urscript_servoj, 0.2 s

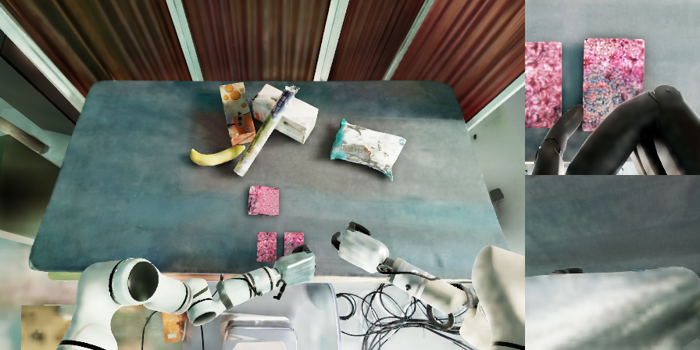R joints 55 -81 -47 -83 -83 88 -56, 357 -266 81, 40 -14 -91, 27 96 -3, 69, tips -24 83 138, -31 140 144, -31 81 87, -46 85 74, -65 86 72. L joints -83 -116 11 -74 59 52 78, 319 -105 13, 42 0 -91, -6 -100 -2, 54, tips 6 88 136, 19 133 146, 23 83 92, 38 90 76, 56 92 67. Camera 194 -30 854, 42 1 -91, -2 -100 -2
servoj([0.9551, -1.4207, -0.8149, -1.4526, -1.4470, 1.5330, -0.9749]) # right
rq_move(79) # right
set_thumb([-0.024, 0.083, 0.138]) # right
set_index([-0.031, 0.140, 0.144]) # right
set_middle([-0.031, 0.081, 0.087]) # right
set_ring([-0.046, 0.085, 0.074]) # right
set_little([-0.065, 0.086, 0.072]) # right
servoj([-1.4521, -2.0223, 0.1862, -1.2840, 1.0285, 0.8999, 1.3576]) # left
rq_move(116) # left
set_thumb([0.006, 0.088, 0.136]) # left
set_index([0.019, 0.133, 0.146]) # left
set_middle([0.023, 0.083, 0.092]) # left
set_ring([0.038, 0.090, 0.076]) # left
set_little([0.056, 0.092, 0.067]) # left

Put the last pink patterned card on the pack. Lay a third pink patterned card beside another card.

rq_move(59) # right
set_thumb([-0.024, 0.084, 0.138]) # right
set_index([-0.031, 0.139, 0.144]) # right
servoj([-1.4523, -2.0219, 0.1864, -1.2842, 1.0292, 0.9008, 1.3577]) # left
rq_move(60) # left
set_thumb([0.006, 0.084, 0.140]) # left
set_index([0.019, 0.140, 0.147]) # left
